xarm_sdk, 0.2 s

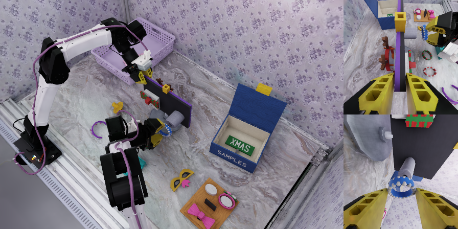R 326 -63 112, 92 -27 -29, 32 6 95, 51. L 431 113 175, 1 -70 -71, -100 -3 2, 18. Camera -68 -481 1057, 42 38 -82, 67 -74 -1
right.set_servo_cartesian([326.2, -62.5, 112.1, 107.0, 8.1, 76.0])
right.set_gripper_position(470)
left.set_servo_cartesian([431.1, 112.8, 175.1, 178.1, -44.7, -86.8])
left.set_gripper_position(166)

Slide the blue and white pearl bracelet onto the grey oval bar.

right.set_servo_cartesian([339.5, -62.6, 110.3, 103.6, 5.1, 74.0])
right.set_gripper_position(101)
left.set_servo_cartesian([431.4, 112.8, 174.9, 178.1, -44.8, -86.8])
left.set_gripper_position(163)
